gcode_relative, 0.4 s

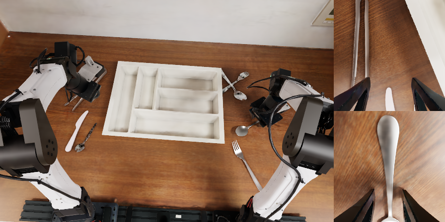R 362 -336 13, -1 0 -100, -84 -55 0, 35. L 407 301 87, 30 -7 -95, -43 -90 -7, 55. Camera -6 7 794, 45 1 -90, 6 -100 2

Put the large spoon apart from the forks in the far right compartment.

T1 G91 G1 X-0.3 Y0.3 Z1.0
T2 G91 G1 X33.1 Y14.8 Z-8.4 A1.7 B7.9 C-1.1 S54.2
